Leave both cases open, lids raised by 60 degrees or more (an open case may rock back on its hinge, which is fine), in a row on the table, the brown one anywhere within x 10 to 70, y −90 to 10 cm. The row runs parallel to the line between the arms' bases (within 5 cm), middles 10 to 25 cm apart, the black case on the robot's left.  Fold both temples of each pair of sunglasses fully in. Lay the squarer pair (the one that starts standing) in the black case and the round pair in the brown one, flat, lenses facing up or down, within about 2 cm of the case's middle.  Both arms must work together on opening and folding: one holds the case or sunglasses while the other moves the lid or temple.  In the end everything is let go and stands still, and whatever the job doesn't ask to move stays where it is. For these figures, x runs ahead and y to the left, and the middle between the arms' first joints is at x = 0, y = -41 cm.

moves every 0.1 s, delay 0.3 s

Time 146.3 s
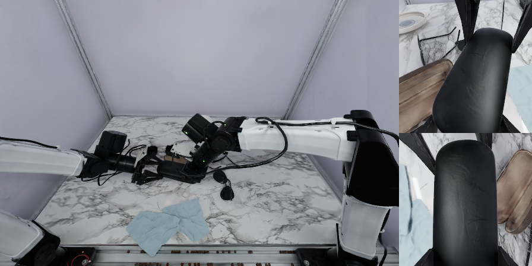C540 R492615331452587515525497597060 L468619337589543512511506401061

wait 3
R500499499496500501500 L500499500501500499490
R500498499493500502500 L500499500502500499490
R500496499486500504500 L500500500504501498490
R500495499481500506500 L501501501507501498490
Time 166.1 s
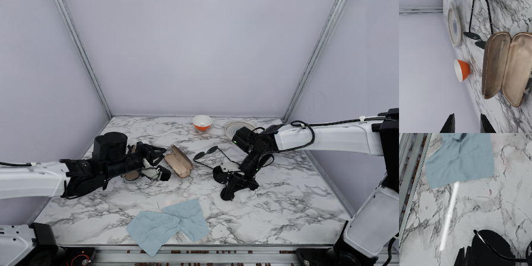C540 R529627319447579470476520595003 L470605345564540566468592476026

R504491498500500500506 L501500500
R508482495
R515469491500502501500 L501501500501501500500
R521456489501503502500 L501502501502502500500
R533445480501504504500 L503503500504503499500
R546443472500505505500 L504504499505504500500
R552444467499506507500 L505506499507505500500
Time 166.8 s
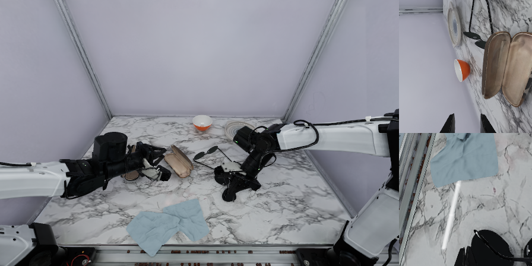C540 R530624317447579470477521595002 L470605345563540566468592476026

R552446462497504508500 L507506499508506500500
R533455469497500510500 L508506498509508500500
R517464478496495511500 L509505498510508500500
R487476497496487513500 L509502498511508499500
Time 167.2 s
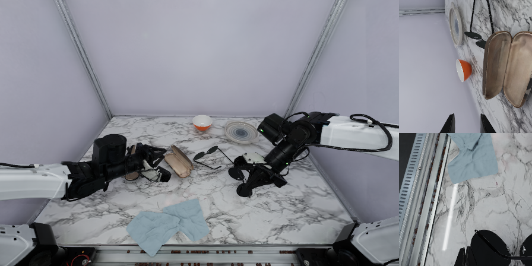C540 R542606312441578478483515597002 L470606345564537567468593479026

R464479515499482516500 L509501499511508499500
R441484532501478518500 L509500499511508499500
R429489540503477518500 L508499499511507499500
R421491543504478518500 L506499499510506499500
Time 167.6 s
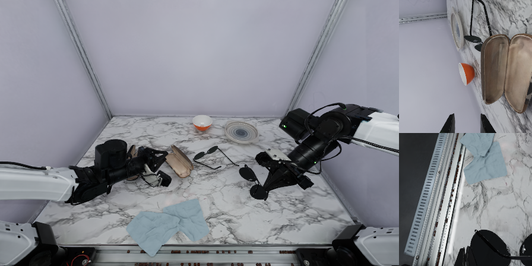C540 R548597307436572474480517596002 L472609344567533566467593487026

R420493546505480518500 L505499498509506499500
R425494543504484516500 L505498499507505499500
R431495539503486514500 L504499499506505499500
R449493525501490511500 L503500499505504500500
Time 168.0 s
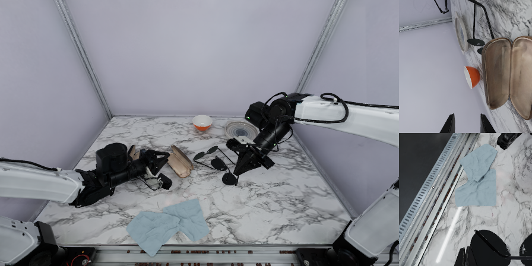C540 R528598320436565460459515590002 L473610344571528565467594495026

R464492514499492509500 L502501499504503501500
R484490501498495506500 L501502499503503501500
R492487497498496505500 L501502499503502501500
R497488495498497505500 L501503499502502501500
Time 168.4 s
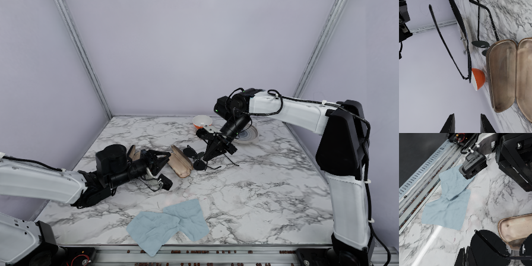C540 R507601334435561455447507585002 L474609344573524564469595500026

R497489495498498505500 L500504500
R496491496499498505500
R496491497499498504500
R497492497499498504500
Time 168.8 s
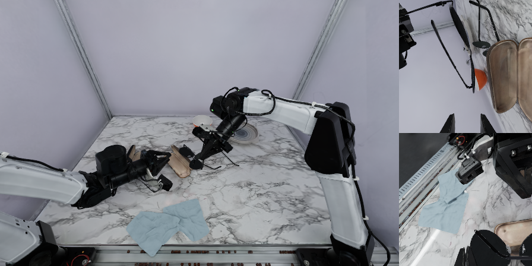C540 R505601335435560453446507584002 L475609344573523564468595502026

R498494498500499503500
R498498498
R499500499
hold
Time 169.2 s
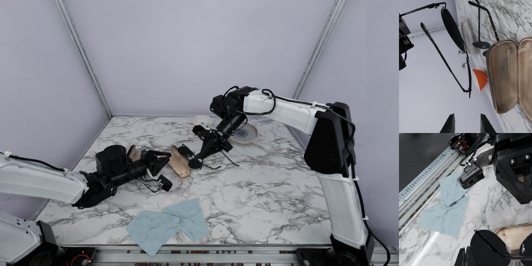C540 R504599334434557452444506583002 L475609344574523563468595503026

hold
hold
hold
hold
